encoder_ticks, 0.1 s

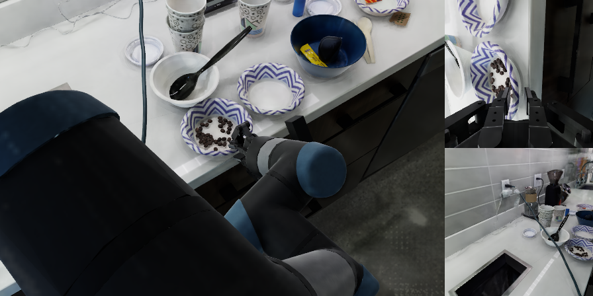R joints -209 -89 147 -158 -47 15, 448 94 43, 44 53 -72, -47 -55 -69, 21. Camera -24 -12 811, 52 15 -84, 28 -96 0
-334,1037,3722,247,1512,2219,21

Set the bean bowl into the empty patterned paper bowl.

-313,1080,3721,185,1509,2248,21
